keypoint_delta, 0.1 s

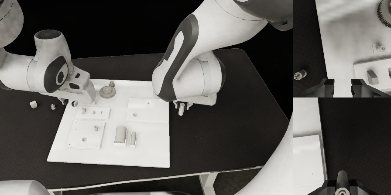R 123 645 575, -1 100 0, 99 1 -17, 16. L -269 674 614, 0 100 1, 97 0 -24, 22. Camera 726, 0 73 69, 100 0 0

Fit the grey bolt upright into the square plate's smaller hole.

R463498489519501498488500502 L478487501502500490496500504
